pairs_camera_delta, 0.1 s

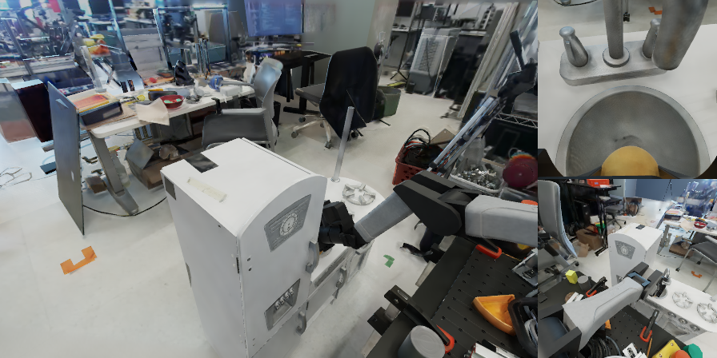R 158 234 918, -43 19 88, 82 -33 47, 52. Camera 997, 1 -82 -57

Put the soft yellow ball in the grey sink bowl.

position x=-1 y=-3 z=+10 rotation rx=+2.0 ry=-0.7 rz=+1.9 grip=-40
